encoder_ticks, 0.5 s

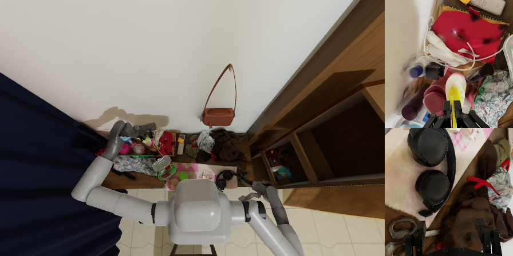R joints -72 38 34 -123 -69 -44 6, 178 -285 113, 46 54 -71, 47 53 71, 72. L joints -122 69 124 -95 -31 39 -66, 450 349 286, 20 -17 -96, -93 -34 -14, 6. Camera 79 17 1323, 37 1 -93, -2 -100 -2
1226,2477,2435,644,1259,1545,2111,72,656,2839,3464,965,1695,2492,1301,6

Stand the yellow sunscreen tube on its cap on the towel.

1226,2477,2435,644,1259,1545,2111,72,667,2757,3455,903,1671,2476,1350,0
